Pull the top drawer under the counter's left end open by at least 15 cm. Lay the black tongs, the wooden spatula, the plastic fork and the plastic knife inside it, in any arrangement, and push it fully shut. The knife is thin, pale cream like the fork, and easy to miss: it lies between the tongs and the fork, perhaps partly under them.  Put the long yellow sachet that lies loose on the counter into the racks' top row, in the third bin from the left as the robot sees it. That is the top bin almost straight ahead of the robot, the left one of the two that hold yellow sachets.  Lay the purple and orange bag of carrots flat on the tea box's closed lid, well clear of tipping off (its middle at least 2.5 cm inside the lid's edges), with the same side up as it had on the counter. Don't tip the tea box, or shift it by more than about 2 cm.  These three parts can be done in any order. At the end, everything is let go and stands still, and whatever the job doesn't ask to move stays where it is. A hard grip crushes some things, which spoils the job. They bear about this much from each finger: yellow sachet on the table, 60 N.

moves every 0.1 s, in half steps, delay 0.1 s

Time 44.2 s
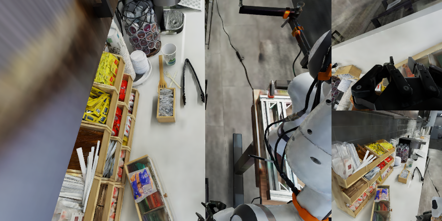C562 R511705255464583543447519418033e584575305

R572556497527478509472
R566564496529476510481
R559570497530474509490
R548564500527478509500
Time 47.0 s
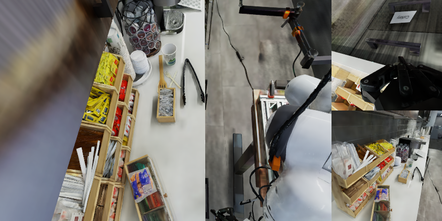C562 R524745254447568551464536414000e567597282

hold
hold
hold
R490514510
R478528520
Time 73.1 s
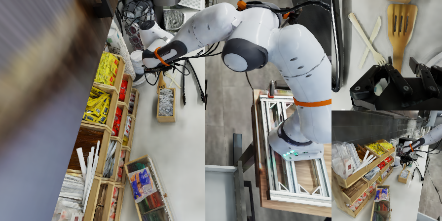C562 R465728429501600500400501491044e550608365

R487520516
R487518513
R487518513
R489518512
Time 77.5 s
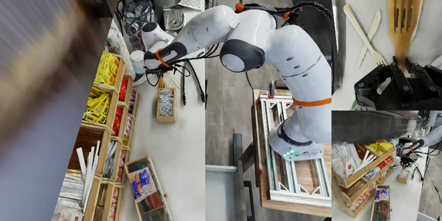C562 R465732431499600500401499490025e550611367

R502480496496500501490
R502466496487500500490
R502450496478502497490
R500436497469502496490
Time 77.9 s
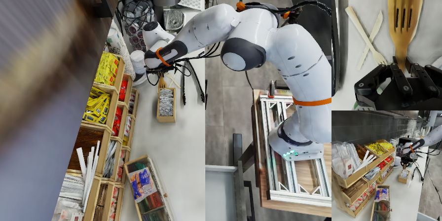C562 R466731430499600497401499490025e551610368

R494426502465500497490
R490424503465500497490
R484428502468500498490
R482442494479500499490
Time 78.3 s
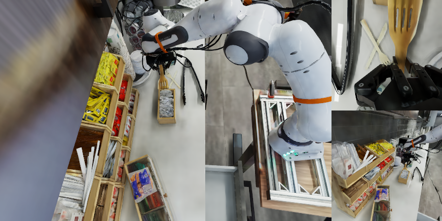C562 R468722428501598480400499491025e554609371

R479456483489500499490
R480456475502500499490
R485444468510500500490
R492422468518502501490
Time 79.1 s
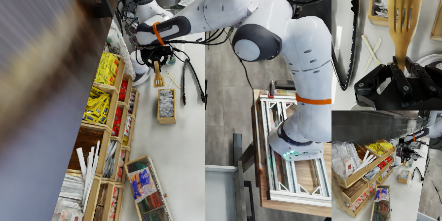C562 R465706420499598480401497488025e557601367

R512490518512506496490
R509496521510506497490
R503494520510506497490
R498490514509506498490
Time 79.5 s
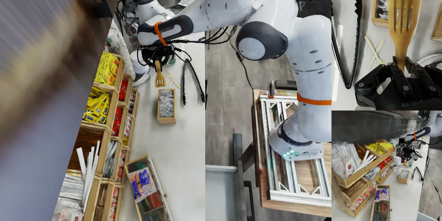C562 R467705420500598482401498489025e558598365

R496490508506504498490
R497492502
R498496501
hold
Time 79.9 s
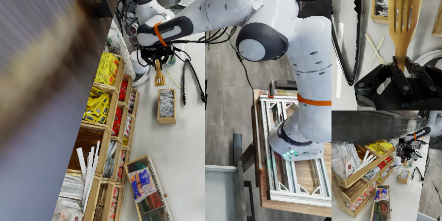C562 R466703421500599485400499491025e558597364

hold
hold
hold
hold
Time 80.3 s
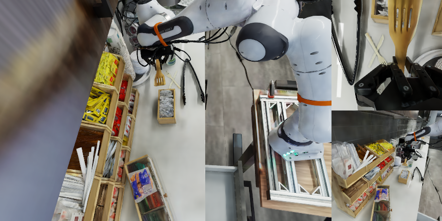C562 R466703421500599486400499491025e558597364

hold
R504502489
R508502478
R518500452
R526496426501502502490
R529492418
R537488405504504502490
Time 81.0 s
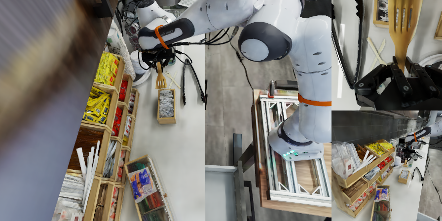C562 R468705416501599485400500491025e559595361

R543486402
R547486399504504502490
R540488422
R542488424
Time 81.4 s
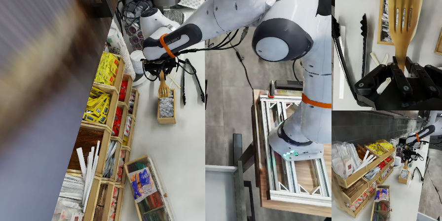C562 R472704403501599486400500492025e564587355

R542488421502504503490
R543490412502506503490
R534490427
R534488424
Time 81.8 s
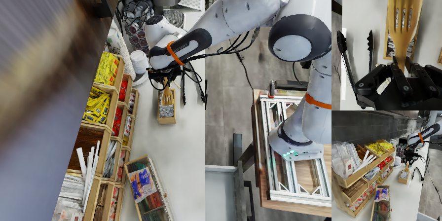C562 R478704392501599487400501494025e569582349

R536488420504504502490
R538488413504504502490
R531488430504504502490
R531488427505502503490
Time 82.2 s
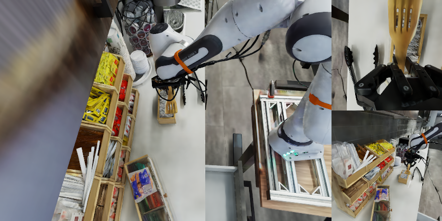C562 R482704381502599487400501495025e574577345

R534488424505504503490
R537488415505504503490
R529488431504504505490
R530486428504504505490
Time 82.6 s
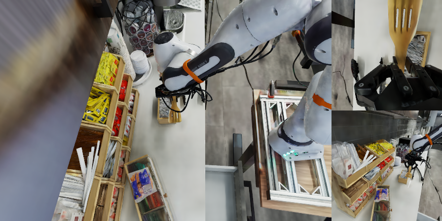C562 R487703370502599489400502497025e580574340

R533488425504504505490
R537488417505504503490
R528490432
R528488429504502505490
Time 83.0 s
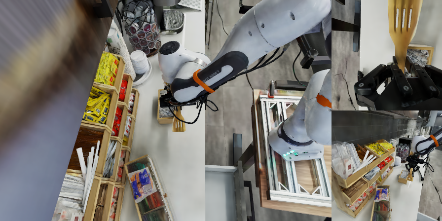C562 R492703359502599490400502498025e585572336

R530490428504504505490
R533490420504504505490
R526490433502504503490
R528490429504504505490
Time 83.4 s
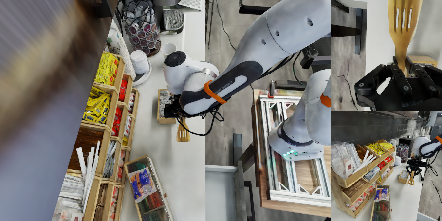C562 R496703348502600491400502499025e590570333

R528490426504504505490
R531492417504504505490
R523492433504504505490
R524492430504504505490
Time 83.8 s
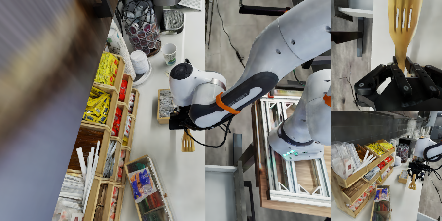C562 R501704337502600492400502501025e595569330

R527492428504504505490
R529494418502504503490
R523494433501504504490
R522494429501504504490
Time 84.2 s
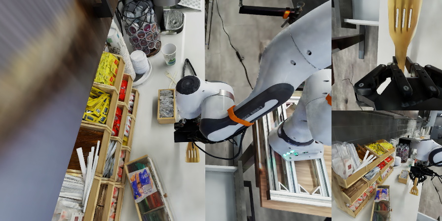C562 R506704326502600494400503502025e599568327

R524494425501506504490
R527496412499506506490
R521496427499506506490
R523496426499506506490
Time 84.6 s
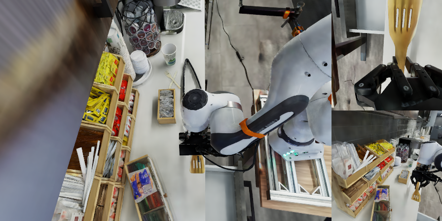C562 R510705316502600495400503503025e602567325

R523496423499506506490
R527498412499506506490
R521496427499506506490
R522498424499506506490
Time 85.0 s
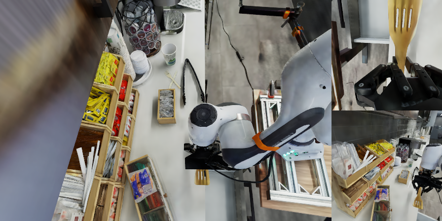C562 R515706305502600496400502504025e605567323

R522498421498506504490
R526500410500506503490
R520498425498504504490
R522500421498504504490
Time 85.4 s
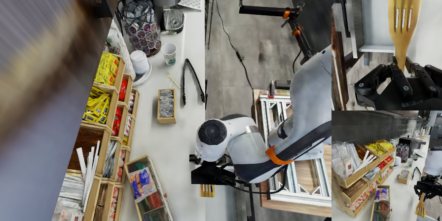C562 R519707295502600498400502506025e606567321

R522502419498506504490
R528502409498506504490
R520502423497506502490
R521504420
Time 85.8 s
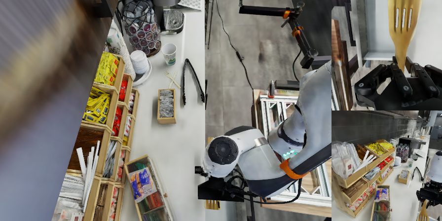C562 R524708284501600499400501507025e607568319

R521506414498506501490
R524510402498506501490
R517508415
R516510411
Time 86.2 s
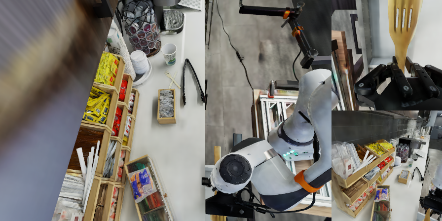C562 R529709274500600500400500509025e607568317

R514514408497504500490
R516518398
R510514410
R508532414496504498490
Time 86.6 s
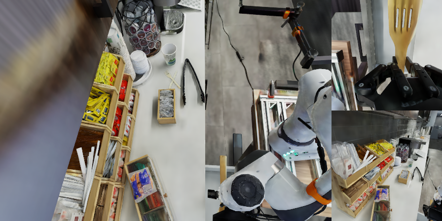C562 R533711265499600501401499511025e604568316

R505550419496504498490
R504552428496504498490
R503570436493504495490
R498582446491502495490
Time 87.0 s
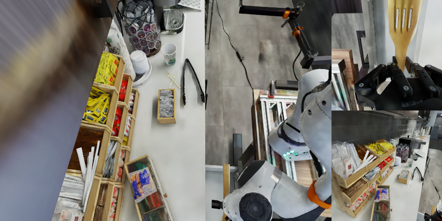C562 R536717258498600503401498511025e595570315

R494570454492502496490
R490580462491502495490
R487586464493504495490
R485572466495504497490e424544458
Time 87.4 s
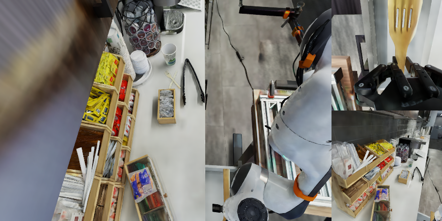C562 R537728255499600502401498511025e581574313

R487580467495502497490e428550445
R487586467
R486572470
R486580473
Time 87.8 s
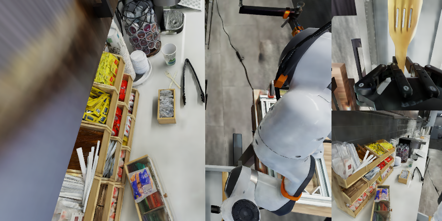C562 R537739254500600501401500512025e572580308

R483590475e455562421
R481572476
R485576478
R485578478
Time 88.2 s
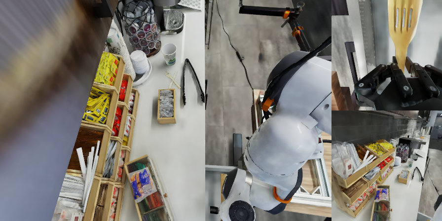C562 R537749254501600501401501511025e566587299

R485580481e478564423
R485580484e482564425
R486572483
R486562483
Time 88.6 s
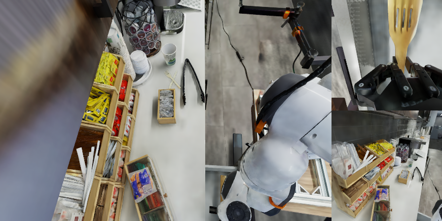C562 R537759254501600501401501513025e563593291

R484550487
R481542489
R483532491e500530464
R484528490e505528465
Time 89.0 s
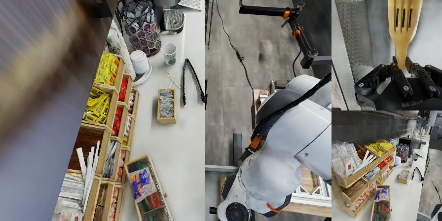C562 R537765254501600501401501513025e562598286

R488526489
R491528489
R490528490
R485524494
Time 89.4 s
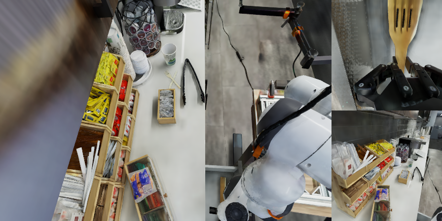C562 R538768253501600501401501513025e563601283

R484520492
R483514491
R484510490
R484508490
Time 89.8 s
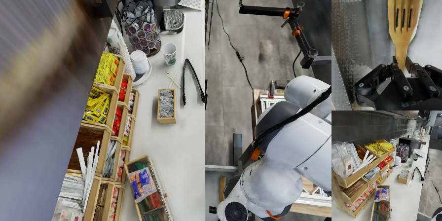C562 R538769254501600501401501513025e562602282

R486508488
R488508492
R492508493
R498506497
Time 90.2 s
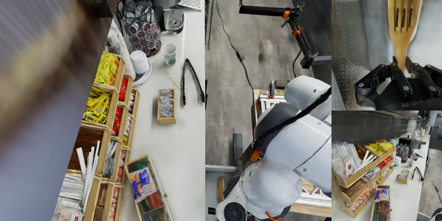C562 R536770253500600500401500512025e562603281

hold
hold
hold
hold
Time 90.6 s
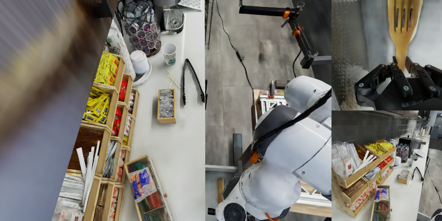C562 R536771252500600500401500512025e562604280

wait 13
R501496502500502500514
R501496502500502500514
R501496502500502500514
R502496503500500500507
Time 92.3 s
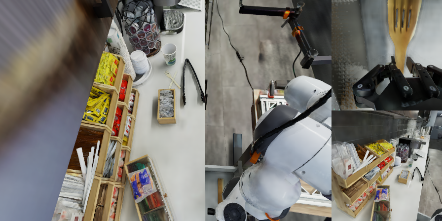C562 R536771252500600500401500512035e562604281

R505480506
R506462508
R507438509e537444524
R507418509e547428534
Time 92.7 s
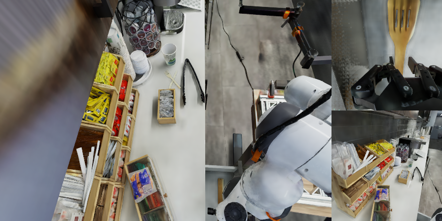C562 R536768252499600499401500513039e563601282

R510400510
R515386509
R513376510
R513370513
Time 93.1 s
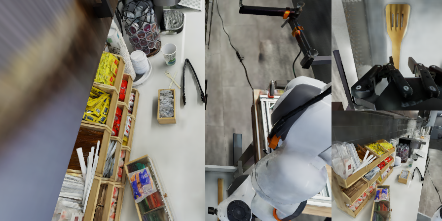C562 R535756253499600499401499513039e570591287

R513356513
R511344514
R507336522
R503332533
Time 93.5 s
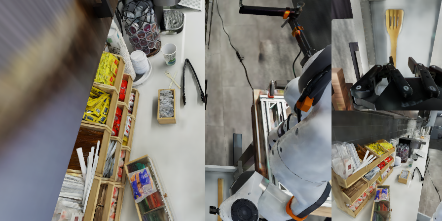C562 R535736253499600499401499513039e581578300

R493354569500496497540
R484376605502494499540
R477418623502494499540
R476450624502494499537
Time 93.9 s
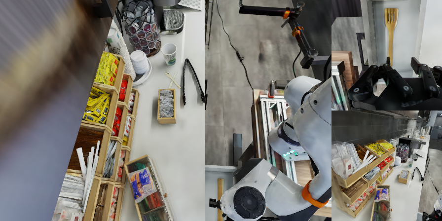C562 R534716261500600499401500512056e595569316

R477470615502492499528
R482484583503492500519
R479484580503492500510
R475484584504492499500
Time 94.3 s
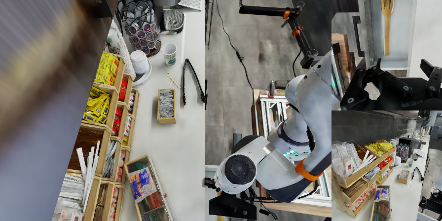C562 R531711276500600498401500511087e602567327

R470482598504492499500
R473482582504494499500
R473480585503494500500
R473480588503492500500
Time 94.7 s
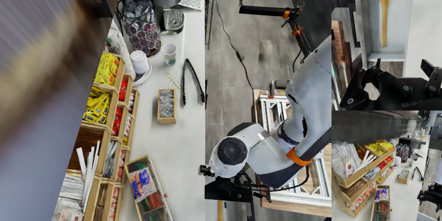C562 R528710287500600498400501509088e605567331

R471478599504492502500
R475482584504494502500
R474480587504494499500
R475480591504492499500
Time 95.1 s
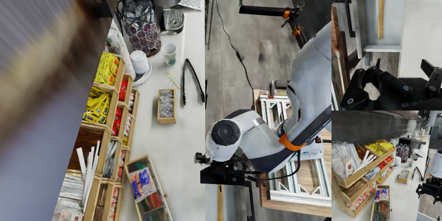C562 R525708298500600498400500507088e607567335

R471480602504492499500
R474482587504494499500
R474480590504494499500
R471480592506494501500
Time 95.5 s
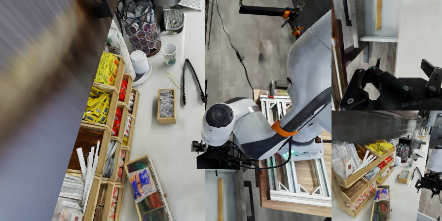C562 R522707309500600497400500505088e610568338

R468478604506492501500
R471480589506494501500
R469480593506494498500
R469480599506494498500
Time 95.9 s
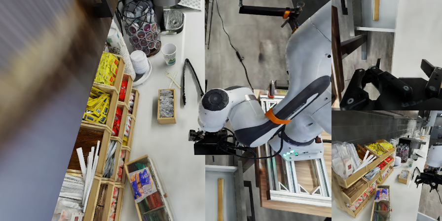C562 R520706320499600497400499503088e612568340

R467480610506492498500
R471482595506494498500
R471484599507494499500
R472484604509494498500
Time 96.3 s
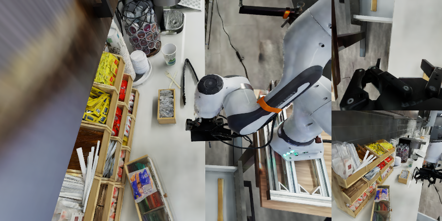C562 R517704331499600496400499501088e612568342

R471484615508492497500
R476488601508494497500
R475490607509494495500
R475492610509494495500
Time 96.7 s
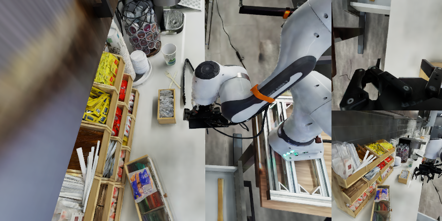C562 R515703342498600496400498499088e613568343

R473494621509494495500
R476494605509494495500
R477496610509494493500
R479496611508494494500
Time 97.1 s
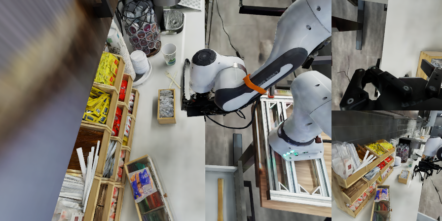C562 R513702354497600496400497497088e611568344

R478496620508494494500
R480496603508496494500
R480496607508496494500
R482498609508496494500
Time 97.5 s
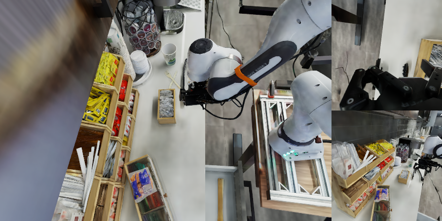C562 R512702366497600497400497495088e608569344

R482498622507494492500
R484498605507496492500
R485498609507496492500
R484498612508494494500
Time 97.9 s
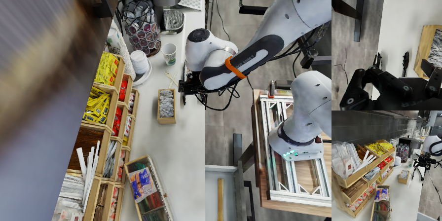C562 R511702377497600496400497494088e603569343

R484498622508494494500
R486498608508494494500
R486498611508494491500
R484498612508494491500
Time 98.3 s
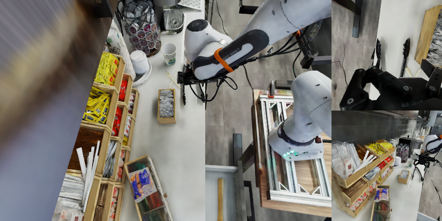C562 R510702389496600496400496492088e596569341

R484498622508494491500
R486498605508494491500
R489502608508494491500
R486504611505492491500
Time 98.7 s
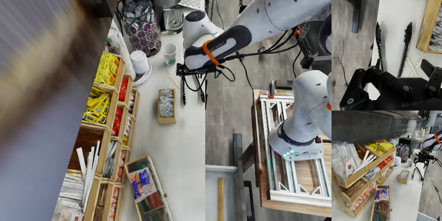C562 R508702401496600497401496491088e587571340

R485506619505492491500e407540512
R486506601505492491500e420536515
R484514592504494492500
R484518579502494493500
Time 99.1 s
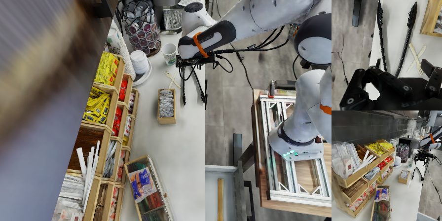C562 R508702414497600499401497489088e579574340

R483520575502494493500
R485520568501496492500
R484520561501496492500
R486516550501496492500
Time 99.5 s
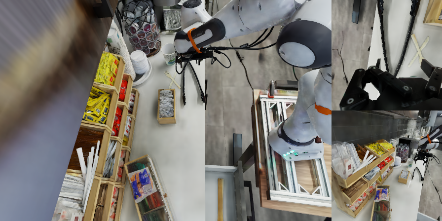C562 R507704422497600499401497488088e573577342

R486516544501496494500
R487516538501496494500
R489516537499496496500
R490516536501496494500
